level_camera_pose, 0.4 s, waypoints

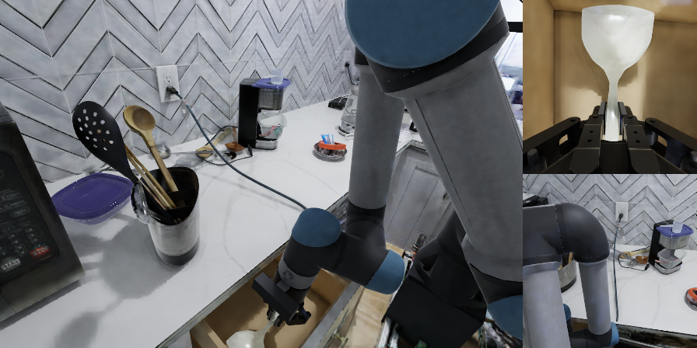R 70 587 324, -17 99 -2, -74 -11 66, 13. Camera 464, 3 53 85, 100 -6 0
R517647331483599498426489566013

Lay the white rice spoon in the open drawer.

R514652334476597505429479568000
